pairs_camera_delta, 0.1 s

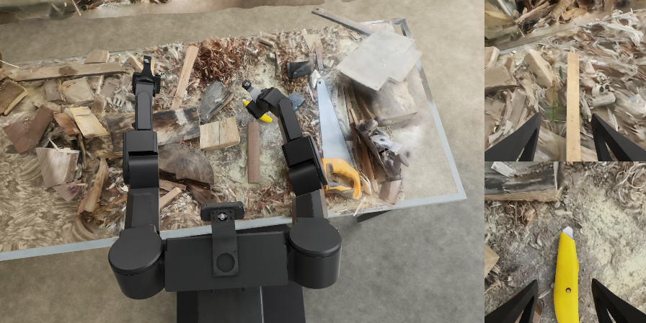R 51 -218 1369, -29 1 96, 66 -72 21, 57. L -376 -333 1370, -18 -48 86, 97 6 23, 54. Camera 1292, -1 -29 -96

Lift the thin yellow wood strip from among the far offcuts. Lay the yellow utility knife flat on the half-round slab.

R: position x=+1 y=+1 z=+2 rotation rx=-0.1 ry=+0.1 rz=+0.0 grip=+1 | L: position x=+0 y=+2 z=+2 rotation rx=-0.2 ry=+0.2 rz=-0.2 grip=-1
